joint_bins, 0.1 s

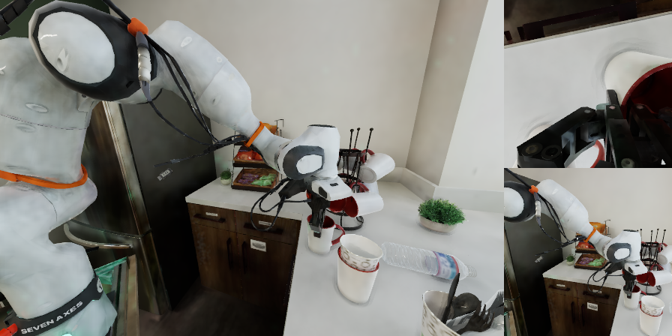R joints -30 28 11 -104 -3 136 50, 627 -224 88, 8 3 -100, 93 35 8, 7. Camera 194 -479 446, 56 79 -26, 81 -59 -5

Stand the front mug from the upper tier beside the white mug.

128 128 128 129 128 128 127 100
